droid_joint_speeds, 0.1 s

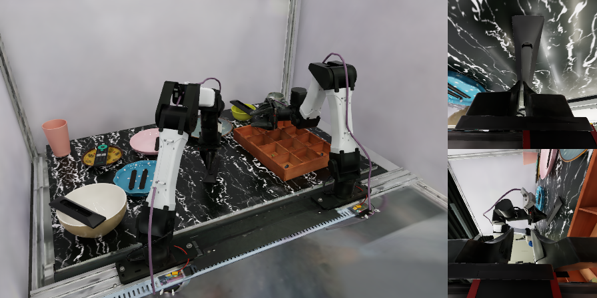R joints -9 114 44 68 -78 90, 363 -185 152, 36 93 -1, -2 0 -100, 40. L joints -42 129 106 -61 -1 -11, 315 20 38, 9 -5 -100, -51 -86 0, 4. Camera -633 421 705, 78 -37 -51, -44 -90 0

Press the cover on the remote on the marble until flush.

[0.00, 0.00, 0.00, 0.00, 0.00, 0.00, 0.53, -0.01, -0.10, -0.14, 0.07, 0.01, -0.01, 0.96]
